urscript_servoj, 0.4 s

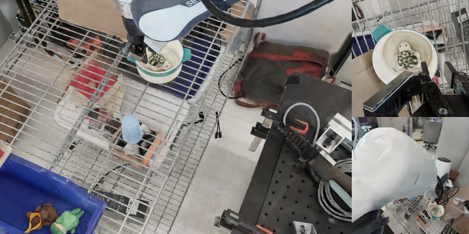R joints -31 47 28 -93 -31 130 21, 672 -106 117, -3 -5 -100, 18 98 -5, 29. Camera 371 351 848, 20 -41 -89, -90 -45 0
servoj([-0.5491, 0.8187, 0.4809, -1.6212, -0.5472, 2.2736, 0.3601])
rq_move(171)

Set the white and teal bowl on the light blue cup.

servoj([-0.5266, 0.8526, 0.4704, -1.5777, -0.5331, 2.2866, 0.3688])
rq_move(169)
